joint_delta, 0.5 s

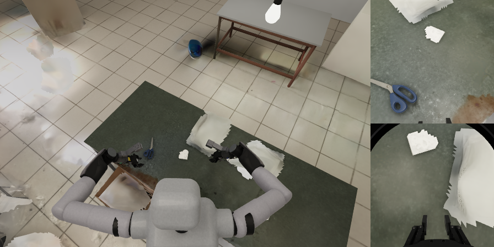R joints 47 55 -69 -84 34 32 40, 453 -197 81, 20 45 -87, 89 -46 -4, 30. L joints -48 73 73 -90 -36 16 -48, 412 282 123, 20 -51 -84, -93 -37 0, 40. Camera -84 -12 1394, 53 0 -85, -1 -100 0

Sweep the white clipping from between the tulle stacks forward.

R588456413725635624389499 L500500500500500500500499
